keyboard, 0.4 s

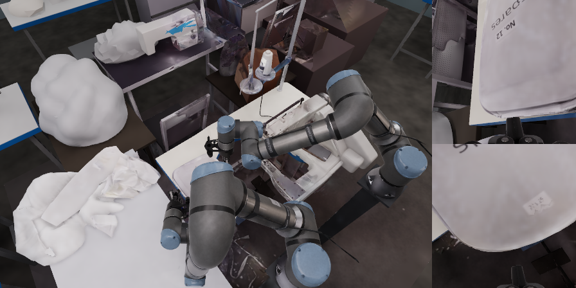R 43 1105 662, 3 100 -4, -8 4 100, 0. L -196 1117 512, -5 50 87, 34 82 -45, 3. Camera 1201, -1 81 58, 100 1 0

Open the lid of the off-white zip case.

R> d2 f7 w1 L> a1 f9 x1
